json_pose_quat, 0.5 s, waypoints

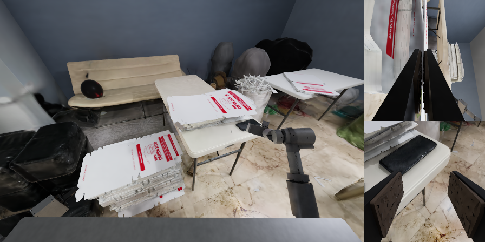R 590 -439 108, 72 -37 -59, -46 -89 0, 44. L 391 638 -193, 87 -48 -6, 3 -6 100, 1. Base. Camera 80 0 597, 77 0 -63, 0 -100 0
{"right": {"position": [0.590, -0.439, 0.108], "rotation": [0.108, 0.866, -0.209, 0.442], "gripper": 0.044}, "left": {"position": [0.391, 0.638, -0.193], "rotation": [0.585, 0.634, 0.356, 0.360], "gripper": 0.001}, "base": [0.000, 0.000, 0.000]}

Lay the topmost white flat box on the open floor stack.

{"right": {"position": [0.591, -0.441, 0.110], "rotation": [0.109, 0.864, -0.208, 0.445]}, "left": {"position": [0.385, 0.637, -0.186], "rotation": [0.586, 0.631, 0.359, 0.358], "gripper": 0.000}}
